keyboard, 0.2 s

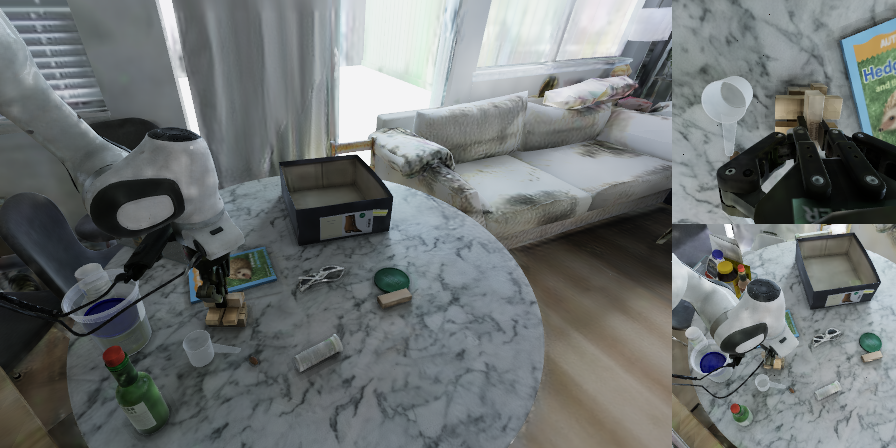R -227 510 466, 0 100 1, -1 -1 100, 16. Camera 570, 0 57 82, 100 -1 0

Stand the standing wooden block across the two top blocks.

> w1 x16
